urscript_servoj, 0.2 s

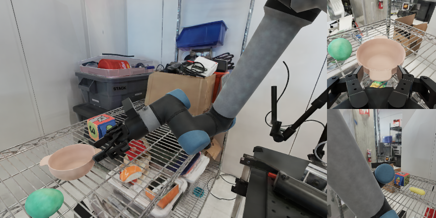R joints -200 -35 102 -186 -33 -57, 726 97 62, 53 70 -49, 80 -61 0, 62. Camera 350 332 358, 51 -78 -36, -83 -56 4
servoj([-3.4902, -0.6029, 1.7866, -3.2476, -0.5813, -0.9965])
rq_move(69)

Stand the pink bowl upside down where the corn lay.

rq_move(190)
